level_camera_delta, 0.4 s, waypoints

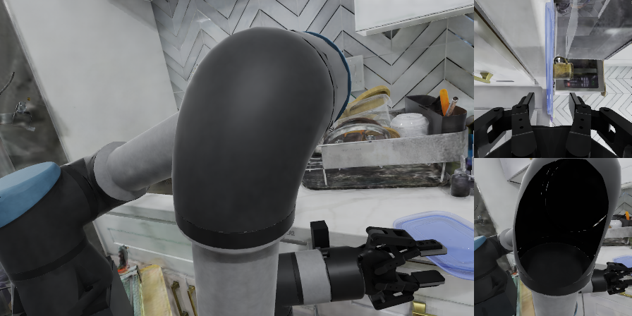R 234 312 318, 100 1 -5, 1 -100 0, 44. Camera 320, -5 30 95, 98 18 0

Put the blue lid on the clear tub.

R505502500500500500460
